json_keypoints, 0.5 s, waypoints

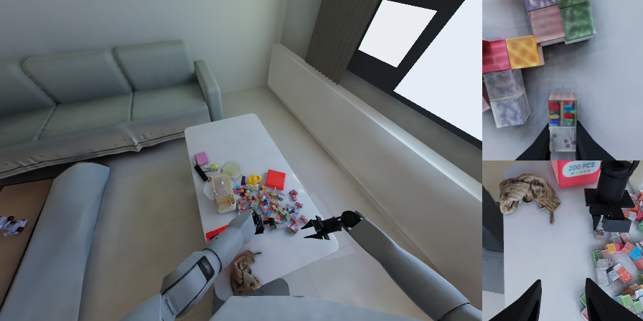R 355 -246 222, -10 76 -64, 99 13 1, 37. L 430 -47 17, 2 -27 -96, -100 -9 0, 19. Base. Camera 162 59 1059, 61 0 -80, 0 -100 -1
{"right": {"points": [366.9, -337.9, 298.5, 327.0, -250.1, 221.6, 383.5, -242.5, 222.0]}, "left": {"points": [427.1, -14.7, 132.8, 410.3, -48.5, 17.3, 449.4, -45.1, 17.2]}, "base": [0.0, 0.0, 0.000]}

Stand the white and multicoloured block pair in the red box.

{"right": {"points": [366.9, -337.9, 298.4, 327.1, -249.9, 221.7, 383.8, -242.5, 222.2]}, "left": {"points": [428.7, -16.7, 156.5, 417.7, -51.6, 41.4, 445.9, -49.3, 41.5]}, "base": [-0.1, -0.1, 0.000]}
